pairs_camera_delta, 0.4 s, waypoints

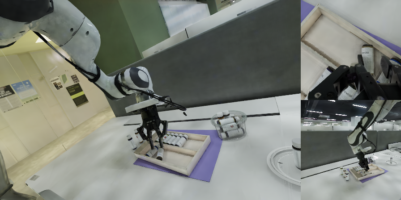R 27 185 594, 23 94 -27, -91 30 28, 31. Camera 374, -38 -89 -24

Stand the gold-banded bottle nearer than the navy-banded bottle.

position x=+15 y=+29 z=+13 rotation rx=+0.9 ry=-0.2 rz=-0.3 grip=+1
